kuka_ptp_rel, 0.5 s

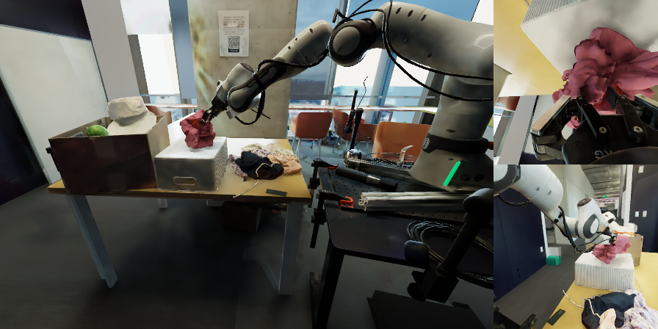R joints -14 66 2 -61 -4 172 -5, 908 -200 279, 69 -15 -71, 11 99 -9, 43. Camera 423 711 482, 26 -88 -40, -96 -28 0

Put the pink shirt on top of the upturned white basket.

PTP_REL {A1 -0.12, A2 -0.04, A3 0.17, A4 -0.04, A5 -0.35, A6 -0.03, A7 0.20}
GRIP(3.5)
